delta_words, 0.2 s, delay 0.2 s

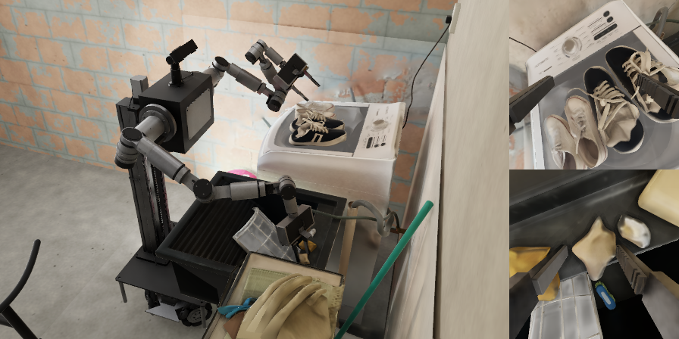R 180 1209 1199, 24 95 -20, -65 0 -76, 52. L 260 856 1876, 74 62 -26, -57 37 -73, 92. Camera 1223, 0 56 83, 100 0 0

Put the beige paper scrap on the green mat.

R left 1 down 2 tipaway 0 close 14 L tipaway 0
